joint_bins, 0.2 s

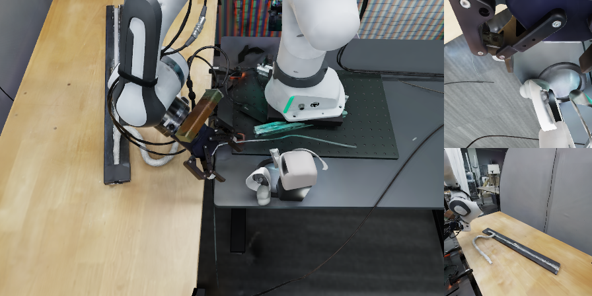R joints 13 19 14 -149 41 117 15, 147 257 101, -77 35 -53, -41 -91 0, 88. Camera 145 596 867, 4 -45 -89, -100 -8 0

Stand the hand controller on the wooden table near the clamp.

129 128 128 128 128 129 128 255
